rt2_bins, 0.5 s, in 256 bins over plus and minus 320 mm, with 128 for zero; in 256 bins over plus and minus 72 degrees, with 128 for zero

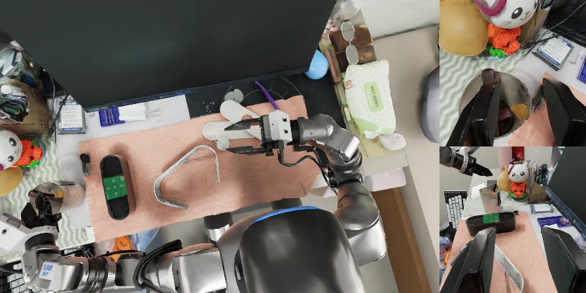R 213 32 242, 12 99 -10, 99 -13 -6, 36. L 180 483 175, 78 36 -52, 48 -86 14, 35. Camera 162 64 743, 8 -2 -100, -22 -98 0

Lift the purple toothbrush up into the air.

0 128 128 128 128 128 128 143 128 128 128 128 127 127 143
